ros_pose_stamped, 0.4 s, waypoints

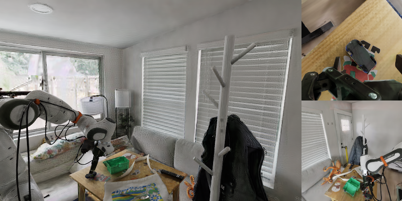R 359 194 57, -22 31 -93, 55 82 14, 88. Camera -49 -738 623, 70 71 -13, 71 -70 2
pose: {position: {x: 0.3591, y: 0.1940, z: 0.0571}, orientation: {x: -0.272, y: -0.943, z: -0.118, w: 0.152}}
gripper: {position: 0.0876}

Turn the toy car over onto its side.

pose: {position: {x: 0.3567, y: 0.1843, z: 0.0497}, orientation: {x: -0.482, y: -0.814, z: -0.200, w: 0.253}}
gripper: {position: 0.0874}
